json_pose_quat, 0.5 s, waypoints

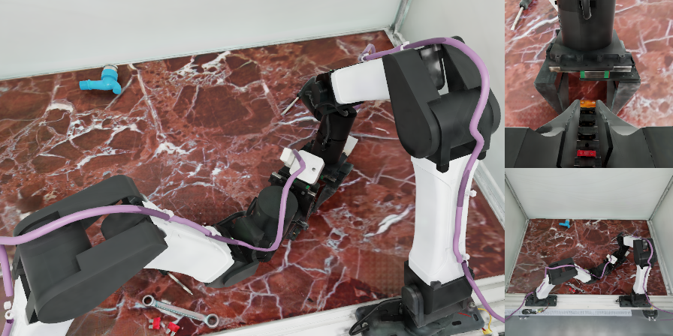R 266 -185 10, -26 25 -93, 69 72 0, 53. L 256 -177 68, 71 -67 -21, -69 -73 0, 18. Camera -118 -3 724, 55 -11 -83, -19 -98 0
{"right": {"position": [0.266, -0.185, 0.010], "rotation": [0.169, -0.368, -0.912, -0.066], "gripper": 0.053}, "left": {"position": [0.256, -0.177, 0.068], "rotation": [0.230, 0.724, -0.289, 0.583], "gripper": 0.018}}

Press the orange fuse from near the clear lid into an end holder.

{"right": {"position": [0.274, -0.200, -0.014], "rotation": [0.135, -0.366, -0.920, -0.032], "gripper": 0.011}, "left": {"position": [0.257, -0.177, 0.067], "rotation": [0.229, 0.724, -0.290, 0.582], "gripper": 0.000}}
